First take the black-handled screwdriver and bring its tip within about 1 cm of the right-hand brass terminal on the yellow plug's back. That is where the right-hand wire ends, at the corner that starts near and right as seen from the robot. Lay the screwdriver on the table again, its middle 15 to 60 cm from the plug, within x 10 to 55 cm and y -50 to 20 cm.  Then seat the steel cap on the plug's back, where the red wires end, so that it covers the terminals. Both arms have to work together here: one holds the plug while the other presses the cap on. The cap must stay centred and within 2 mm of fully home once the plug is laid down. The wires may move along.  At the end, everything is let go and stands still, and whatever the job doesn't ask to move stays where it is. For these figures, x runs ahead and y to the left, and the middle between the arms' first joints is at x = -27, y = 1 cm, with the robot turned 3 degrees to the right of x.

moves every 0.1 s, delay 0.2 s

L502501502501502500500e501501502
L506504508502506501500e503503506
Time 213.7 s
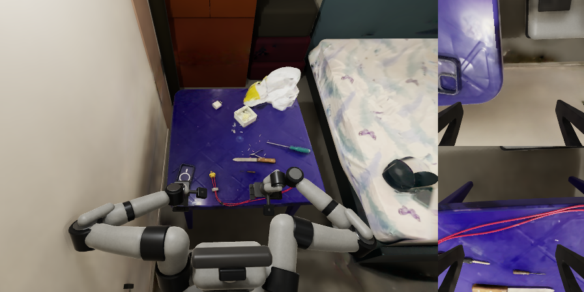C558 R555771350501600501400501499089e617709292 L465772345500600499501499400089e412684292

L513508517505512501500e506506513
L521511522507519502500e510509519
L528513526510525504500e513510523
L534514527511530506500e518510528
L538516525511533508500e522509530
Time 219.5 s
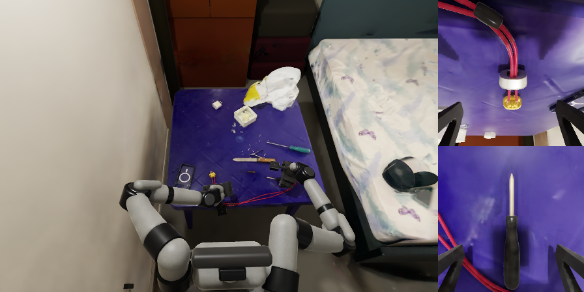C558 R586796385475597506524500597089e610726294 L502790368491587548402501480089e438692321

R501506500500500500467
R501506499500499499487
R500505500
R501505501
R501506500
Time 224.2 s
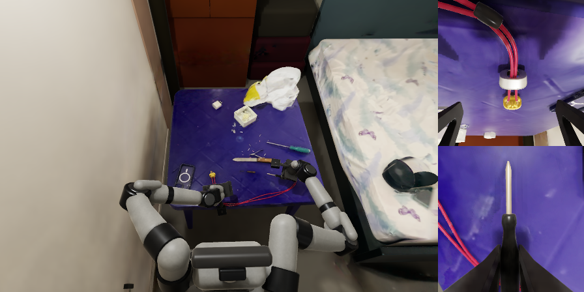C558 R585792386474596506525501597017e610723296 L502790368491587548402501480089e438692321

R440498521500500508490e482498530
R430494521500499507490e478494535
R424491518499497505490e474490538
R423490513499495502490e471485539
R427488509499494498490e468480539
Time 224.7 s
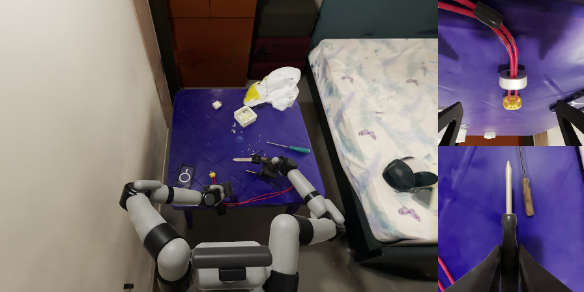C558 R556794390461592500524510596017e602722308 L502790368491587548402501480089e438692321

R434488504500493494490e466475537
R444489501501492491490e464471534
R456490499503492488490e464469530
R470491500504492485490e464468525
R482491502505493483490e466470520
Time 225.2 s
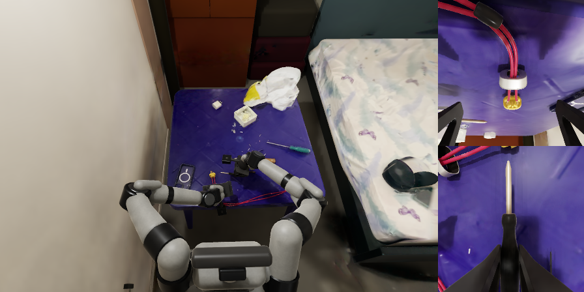C558 R525792387470595491514513598017e586712325 L502790368491587548402501480089e438692321

R491491505507494484490e469472515
R496491507507495486490e475476510
R501493507506497489490e481483507
R501495507505498493490e488489504
R501498504502499497490e494496502
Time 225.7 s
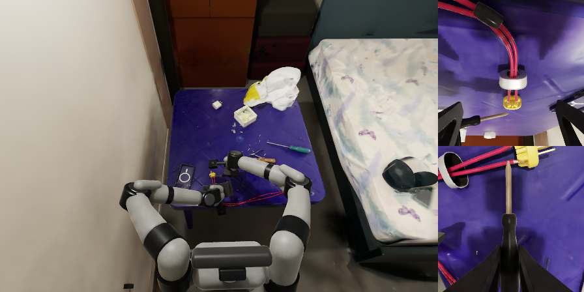C558 R519789386495600496505504600017e572699332 L502790368491587548402501480089e438692321

R501500504
R501501503
R500501502
hold
hold
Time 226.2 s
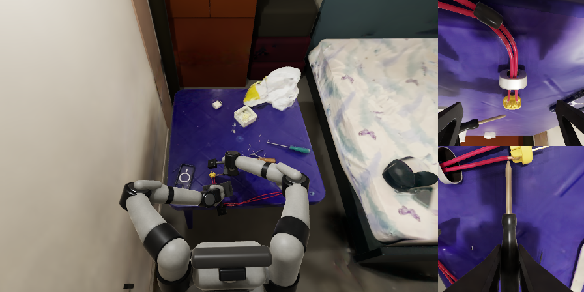C558 R519788387499600499504501600017e570697333 L502790368491587548402501480089e438692321

hold
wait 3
R500502501
R501504501
R500506500
R499506500
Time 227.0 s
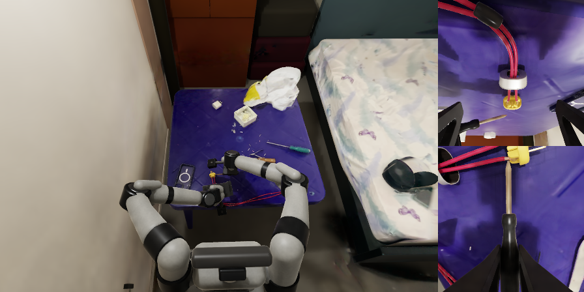C558 R519788388500600499505501600017e569697333 L502790368491587548402501480089e438692321

R498507500
R498506500
R499506500
R498506500
R498507501
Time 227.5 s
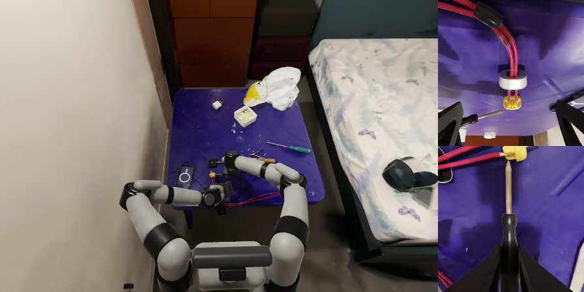C558 R520790389501600499505501600017e568698333 L502790368491587548402501480089e438692321

R498507501
R498506500
R498504499
R498502500
R498501500
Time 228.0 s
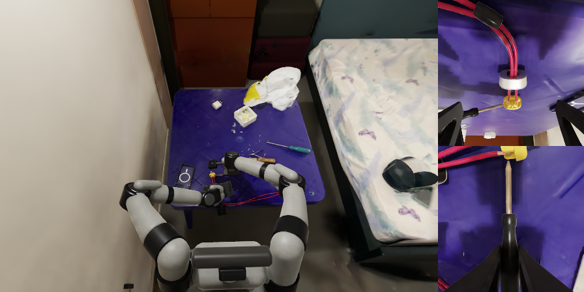C558 R520792389501600499505501600017e568699333 L502790368491587548402501480089e438692321

R498501500
R498501500
hold
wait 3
R505497500501504502490 L500502500500500500466
R510495499502508503490 L499504499500501500466
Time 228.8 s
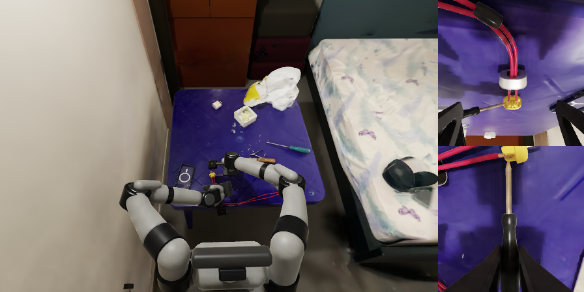C558 R519793389500600499504501600017e568700333 L502790368491587548402501480089e438692321

R516493498501511503490 L498506499500501500480
R518496497500510502490 L499507498
R516498496500511503490 L500508498
R515499495501512505490 L500510496
R516501494501512504490 L501510495
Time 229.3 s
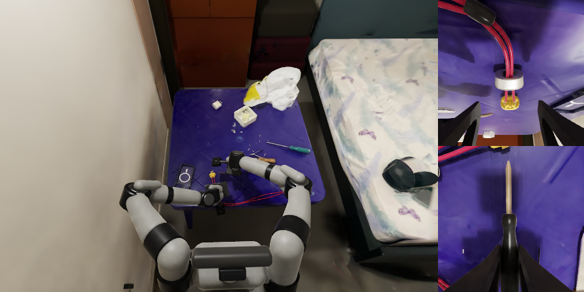C558 R523790389495600503516498599017e574700332 L501791369490587549402500480055e438692321

R519505493500513504490 L501510497
R516506492500513504490 L501509499
R515506491500512504490 L501508499500501499500
R515507491500512504490 L501509499
R515507492500513504490 L501510500
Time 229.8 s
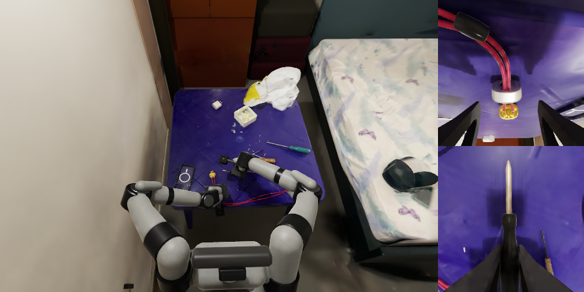C558 R529791388488599508536497593017e583705328 L500794368490587548402500481055e438695321

R516507492500512504490 L502509500
R514507491500511504490 L502508500
R514506491500511504490 L503507500
R513506491499511503490 L502507500
R511505492499508502490 L503506500
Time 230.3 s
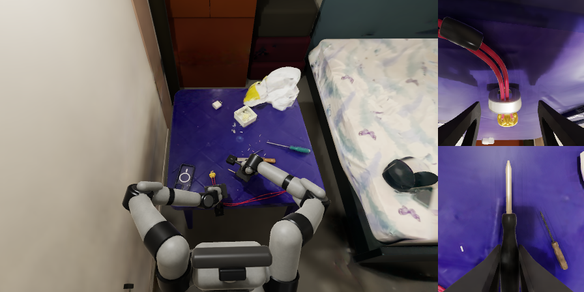C558 R534793387482597513552498585017e589711323 L500797369490587548402500481055e439696322

R508506494499504501490 L503505499
R505507495 L503504499
R505507497 L504504499
R505506498 L503503499
R506506499 L504503499
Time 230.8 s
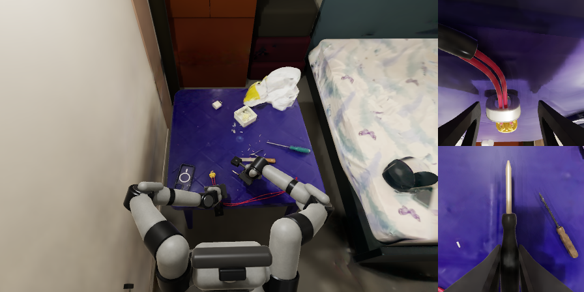C558 R538796384480597515561500579017e593715319 L499799370490587548402499481055e439698322

R507506499500502500490 L503503499
R507506498 L503503500
R506506497 L503502500
R504504499 L504502500
R504504499 L504502500
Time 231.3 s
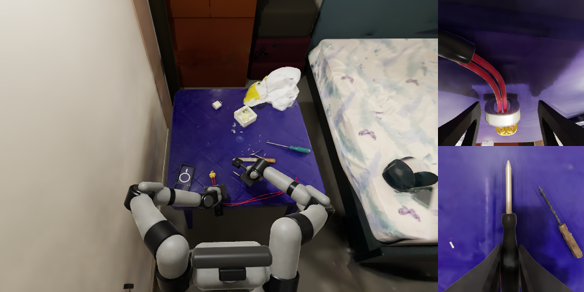C558 R540798384480597516562500578017e594716318 L499800370490587548402499481055e439698322

R506506498 L504502499
R507506498 L503502499
R507506498 L503502500
R506506498499501500490 L502502500
R505506497
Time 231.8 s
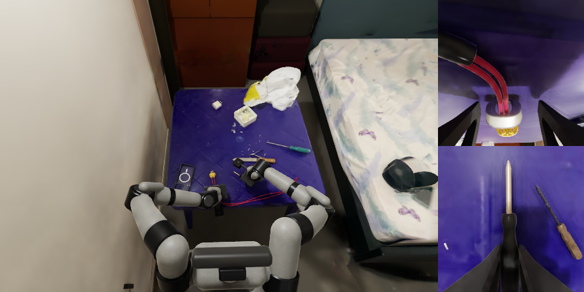C558 R541800384480596517562499578017e594717318 L499801370491587548402500481055e439699322

R505505497 L501501500
R505503498
R505502499
R503502498
R503502498
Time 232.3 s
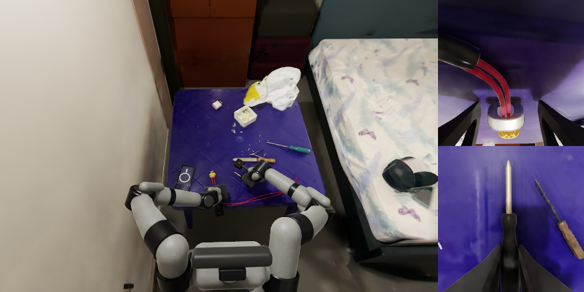C558 R542801384480596517563499578017e594717317 L500801370491587548402500482055e440699322

R503502498
R503501498
R502501499
hold
hold
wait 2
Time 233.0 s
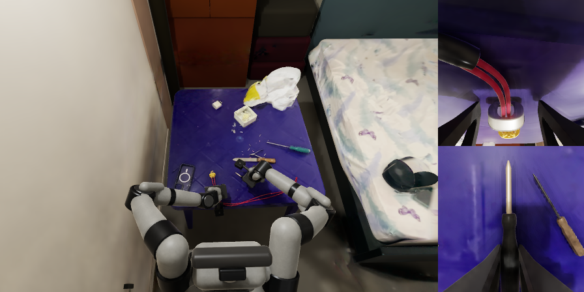C558 R543802384480597516563500578017e594717317 L500801370491587548402500482055e440699322

R499500500500501501529 L500500500500500500460
R500500500500501501529 L500500500500500500460
R499500499500500500525 L500500500500500500460
R500500500500500500506 L500500500500500500467
L500500500500500500467
L500500500500500500467
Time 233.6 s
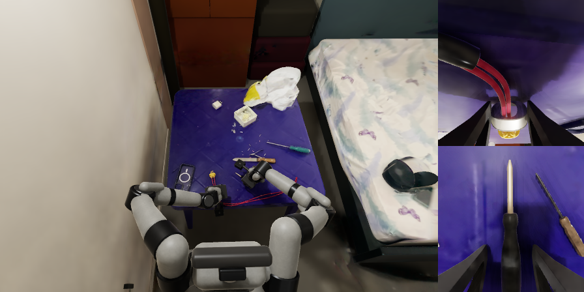C558 R542802383480597516563500578043e595717317 L500801370491587548402500482034e440699322

hold
R500493500499501502500 L500500503
R500487499499502504500 L499500505499500500490
R502484498498503506500 L498499506498500499490
R501484498498503506500 L498499506
R501485497497502505500 L497499506498499500490
R500490498498501503500 L496500504
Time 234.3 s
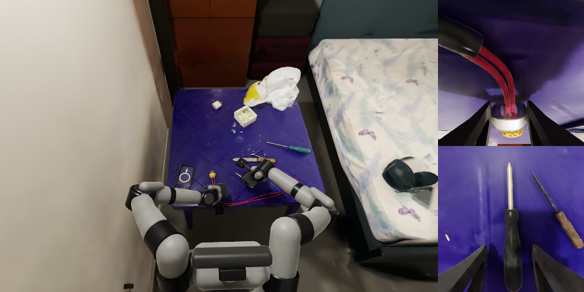C558 R543798383475596515566505575043e597716316 L501801372493588548401501483034e440699322

R496491501497503508500 L497499507497500500490
R492491503494506514500 L496499511495500499490
R494493503495505511500 L495499511496499499490
R495498501495505511500 L495499510496499500490
R490496501493506515500 L497499511495500500490
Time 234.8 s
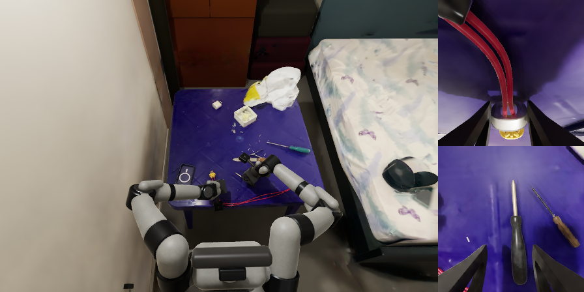C558 R541792385463592512568518571043e599714315 L499801376494590543401501484034e440699323

R494497502495505511500 L497498510496500500490
R494495503495505511500 L497498509496500499490
R489493502494506515500 L498499511495500499490
R493496503495506511500 L497498511497499499490
R493498501496504509500 L499493503499502499490
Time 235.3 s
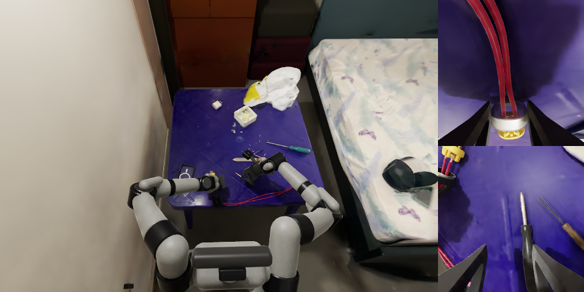C558 R538789385446584508569538562043e599715315 L498801381495593537401501485034e441698324

R492497501496503509500 L500488498499505499490
R493496502497504510500 L499483500500506499490
R492495502497504510500 L498482501500506499490
R493498500497502507500 L498487500500504500490
R492497502495504510500 L498488500501507499490
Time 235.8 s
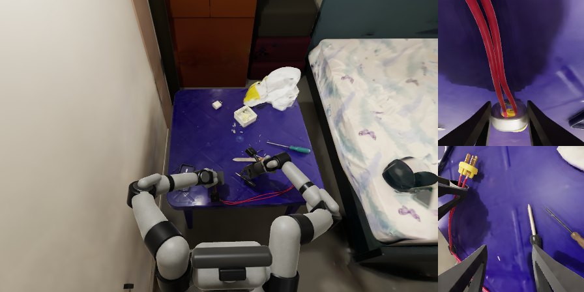C558 R535787387434575507566552554043e599717314 L498797383499594535400502491034e441695324

R486493505494506516500 L499487499501511498490
R490495503495505512500 L497490500501508499490
R489498501495505511500 L496490501501507500490
R486495503494506514500 L499490498500510499490
R489497503495505512500 L499491499500508499490
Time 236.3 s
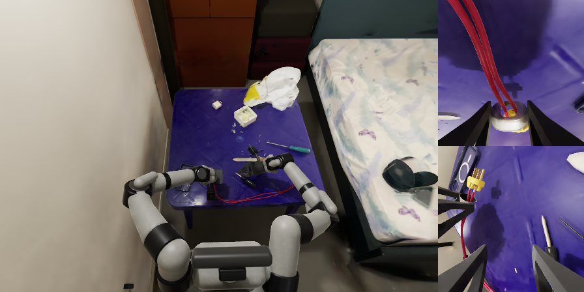C558 R532785388423563508559567544043e598720314 L498792383506593536400505504034e439690323

R487498502496504512500 L497491501501508500490
R484495504495505514500 L497490500501510499490
R486496503495505512500 L496490501501508499490
R485498502495505512500 L496491501501507500490
R485498503495506513500 L498491500501509500490
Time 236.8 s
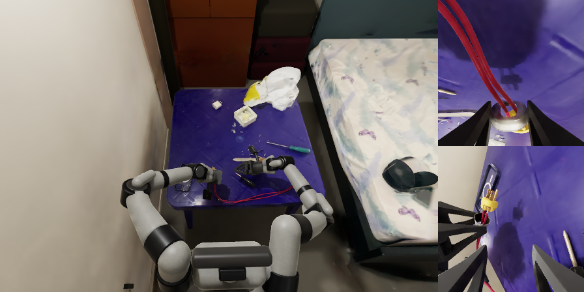C558 R526783390412547510548582533043e595725314 L499788382514593534402508520034e439687322

R485499503495505513500 L497491501501508499490
R485499502496504512500 L495491502501507499490
R486497503496505512500 L494492502501507500490
R487496503496505511500 L495492502501507500490
R489499502496504509500 L496493501500505500490
